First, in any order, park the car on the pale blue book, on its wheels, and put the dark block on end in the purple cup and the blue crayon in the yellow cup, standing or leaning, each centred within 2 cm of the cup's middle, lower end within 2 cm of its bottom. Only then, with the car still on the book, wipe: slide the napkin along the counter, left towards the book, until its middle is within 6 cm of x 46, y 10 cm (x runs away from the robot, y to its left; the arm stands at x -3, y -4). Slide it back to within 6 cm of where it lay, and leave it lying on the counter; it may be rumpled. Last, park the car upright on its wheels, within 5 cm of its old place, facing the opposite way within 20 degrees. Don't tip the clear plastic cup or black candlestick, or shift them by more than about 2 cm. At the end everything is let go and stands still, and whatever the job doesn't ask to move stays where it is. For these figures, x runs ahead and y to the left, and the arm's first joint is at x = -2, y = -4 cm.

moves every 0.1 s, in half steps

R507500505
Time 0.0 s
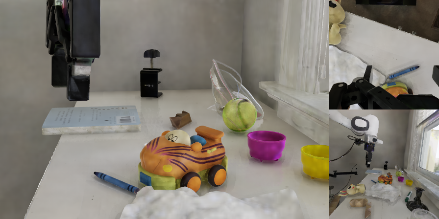C513 R471526361494600496459501591088e367440314

R513502508500496500500
R534504521502492498500
R554506532503488496500
R571506542503484496500
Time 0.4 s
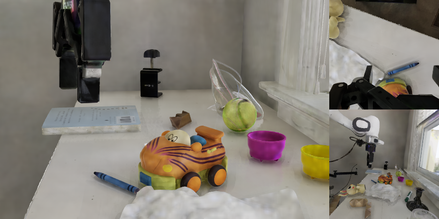C513 R474527363495600497456501590088e370439315

R582506548502482498500
R588508550502480498500
R592508551502480498500
R592508551502480498500
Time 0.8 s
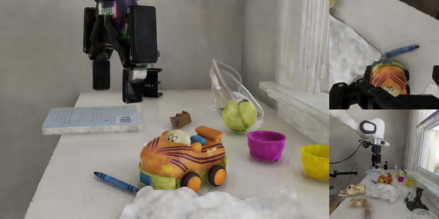C513 R485528370497600498449501586088e380437320

R592506551502480498500
R590506549502480498500
R583504546502482498500
R572504538502484498500
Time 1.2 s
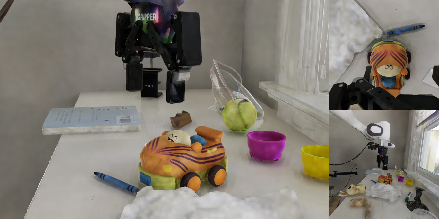C513 R495530376499600498442501581088e391436325

R560502532502486498500
R551500527502488498500
R543498524504490499500
R538498519504492499500
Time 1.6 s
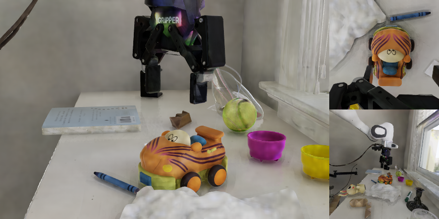C513 R501531379499600498438501578088e397437328

R534498519504492501500
R528498516504494501500
R528496518504494501500
R526498518504494501500
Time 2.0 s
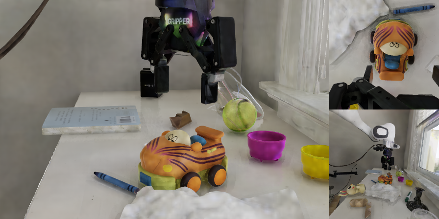C513 R504531380500600498436501577088e399437329

R526496518504494501500
R520496515
R515496512
R511496510
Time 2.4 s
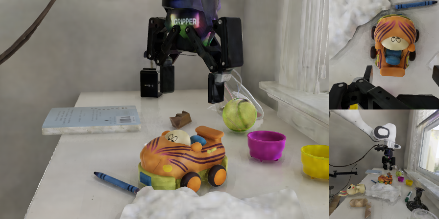C513 R506531381500600498435501576088e401437330

R509496509
R507496509
R507496509
R507496507
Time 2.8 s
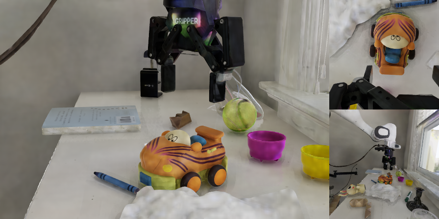C513 R507531382500600499435500576088e401437330

R505498505
hold
hold
hold
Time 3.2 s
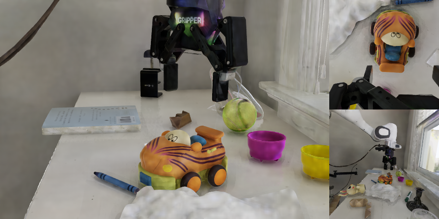C513 R507531383500600500434500575088e402438331

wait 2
R499506496500504500500
R499512492500506500500
R500532484500514500500
R501552480500520500500
R498572482500518498500
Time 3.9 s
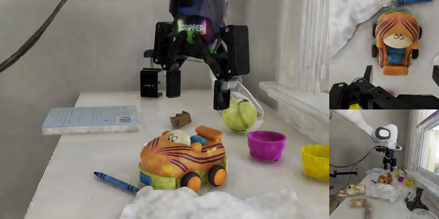C513 R508534381499600500437499578088e403438331

R496586487498512498500
R493582491498508498500
R493574493498508498500
R495556495500506498500
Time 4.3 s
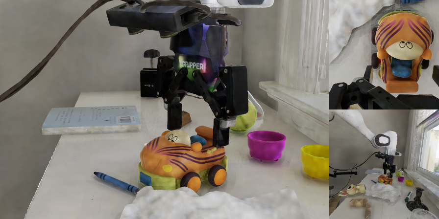C513 R508546380498600500439499579088e407439333

R495542495501506496500
R495524495501506496460
R493514493500506498460
R493508493500506498460
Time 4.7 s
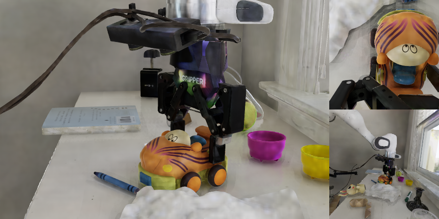C513 R508549381499600500439499579071e408439333

R495506493500506498460
R493508495500506498460
R493508493500506498460
R493500493500504498460
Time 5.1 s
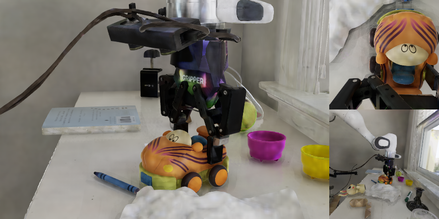C513 R508549381499600500439499580065e408439333

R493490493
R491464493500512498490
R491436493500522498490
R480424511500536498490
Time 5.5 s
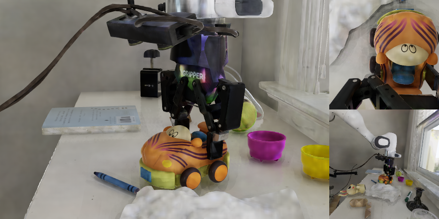C513 R509546381500600501444499583065e407439333

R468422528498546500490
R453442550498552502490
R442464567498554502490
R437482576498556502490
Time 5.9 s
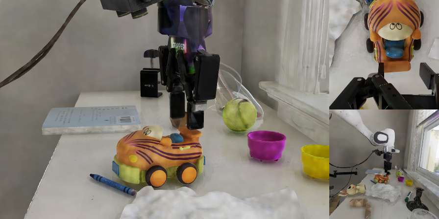C513 R504539389501600502466499594053e403438332

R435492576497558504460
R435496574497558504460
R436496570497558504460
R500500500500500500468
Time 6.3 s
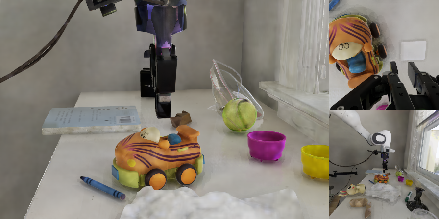C513 R496539401501600502491498600018e402438333

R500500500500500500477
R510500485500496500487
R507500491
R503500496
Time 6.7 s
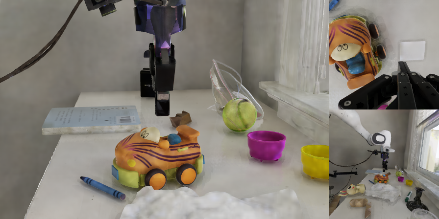C513 R497539400501600502491498600000e402438334

hold
hold
R503490496500494500518
R503480496500492500518
R504456484498484500533
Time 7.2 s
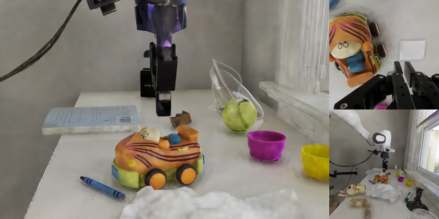C513 R497538400501600502488498599017e401438333

R502436472498476502523
R501444446498472502532
R502458430498472502523
R500476429495476503515
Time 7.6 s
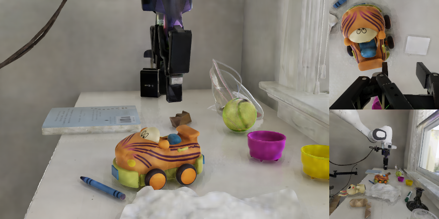C513 R500531395502600502475498597050e400437331

R495496435495480503523
R489506444495482503517
R486512452495484503515
R486510456496486501506
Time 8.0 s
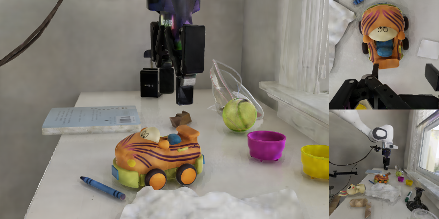C513 R501532389500600501467499594071e399437330

R485508460498488502500
R487504464498490500500
R488504466498492500518
R488502468498492500517
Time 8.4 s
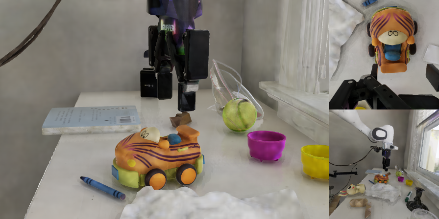C513 R501533385499600501463499593078e399437329

R490504470498492498515
R490502472498494498505
R491502479
R492500483
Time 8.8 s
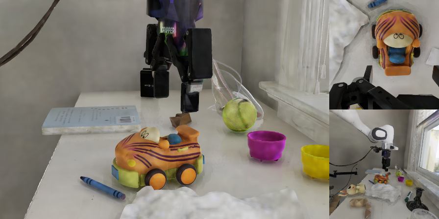C513 R501534383499600501461499592088e398437329

R492498485
R492498487
R492498487
R494498487
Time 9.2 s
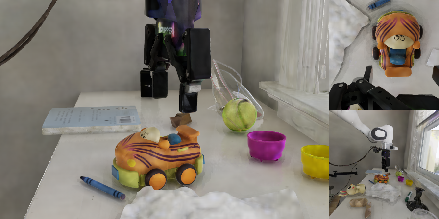C513 R500534382499600501460499592088e397437329

R495498489
R499500492
R501500496
hold
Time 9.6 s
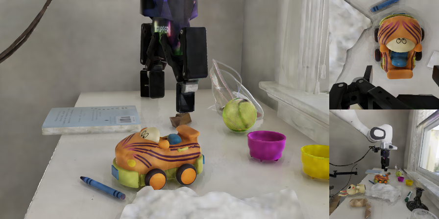C513 R499533381500600501460499592088e396437328

R504502501
R504502503
R504502503
hold
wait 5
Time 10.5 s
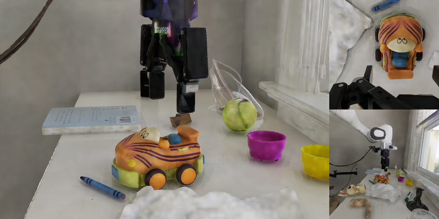C513 R500534381500600500460500591088e396437328

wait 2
R502496500
R502496502
R502496502
hold
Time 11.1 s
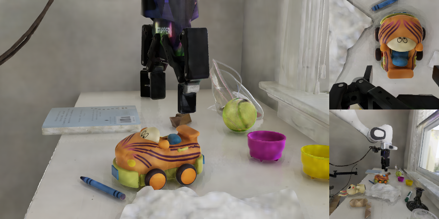C513 R500534381500600500460500591088e396437328

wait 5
R498508500
R498518502500498502500
R498542502
R499566504
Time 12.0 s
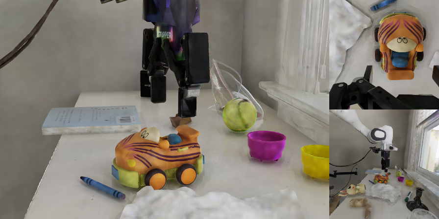C513 R500536382499600500460500592088e398437329

R500578502
R498582502
R494568499
R494552499
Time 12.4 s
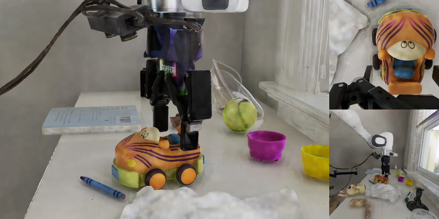C513 R501547382498600499460500592088e402438331

R494530497503498496460
R494516497503498496460
R494508497503498496460
R492506497503498496460
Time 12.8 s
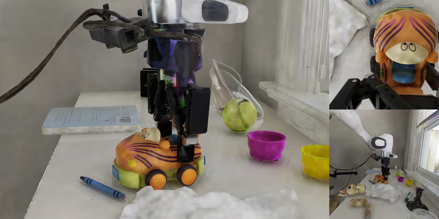C513 R501549382499600499460500591065e403438332

R492506497502498498460
R492508497502498498460
R492500497502498498460
R492490497502498498460
